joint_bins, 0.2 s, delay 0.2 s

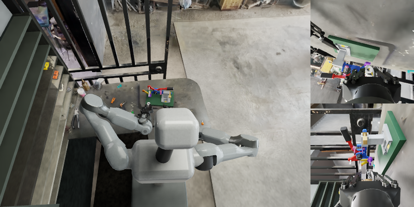R joints -31 21 -47 119 145 14 -27, 455 -44 99, 72 70 0, 0 -1 -100, 32. L joints -46 -57 100 -136 65 41 77, 457 78 129, 84 -9 -54, -3 98 -21, 24. Camera -184 39 1283, 49 -1 -87, -2 -100 0

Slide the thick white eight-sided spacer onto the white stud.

128 128 128 128 128 128 128 91 131 128 131 131 143 132 130 0
